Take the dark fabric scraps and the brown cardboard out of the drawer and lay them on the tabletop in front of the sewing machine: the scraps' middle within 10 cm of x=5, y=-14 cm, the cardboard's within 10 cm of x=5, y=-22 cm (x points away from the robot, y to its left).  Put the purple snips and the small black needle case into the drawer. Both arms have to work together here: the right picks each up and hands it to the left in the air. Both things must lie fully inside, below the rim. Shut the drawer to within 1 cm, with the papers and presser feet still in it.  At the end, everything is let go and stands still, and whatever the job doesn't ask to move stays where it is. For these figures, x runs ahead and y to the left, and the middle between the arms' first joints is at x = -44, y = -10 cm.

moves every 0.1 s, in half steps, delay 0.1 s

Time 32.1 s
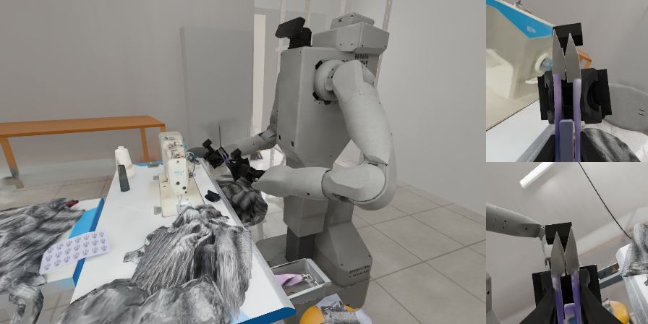C520 R474596515541468414430550449020e540607624 L477603517434492575571461559019e585581399

R500500500500500500512
hold
hold
hold
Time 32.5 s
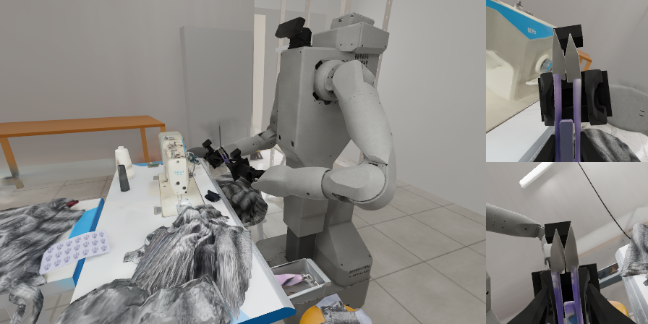C520 R474596515540468414430550449031e540607625 L477603516434492574571462559019e585580398

hold
R489508526 L518504479
R478518549 L536506458
R476522555505498508500 L545514440496496492490
R480518550512496515500 L542526426491490484490
R486512544513492517500e458462551 L543526428488490481490
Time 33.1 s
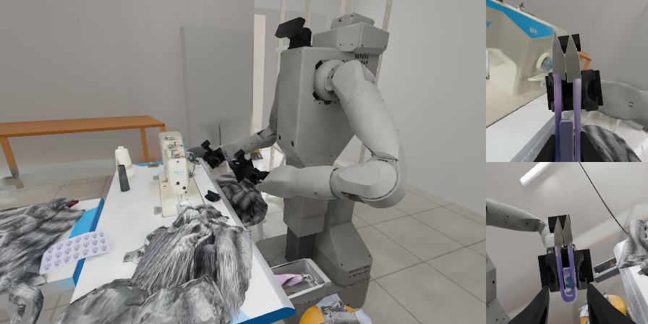C520 R471600523542471414430550449031e539604629 L482603510433494574570461560019e591576394

R489504526509496512500e464468540 L528514457493494489490
R487502525510496514500 L526514456493494489490e544472484
R491506531510492519500 L530522445489490483490e554466481
R492510535513490522500 L540526436488488481490
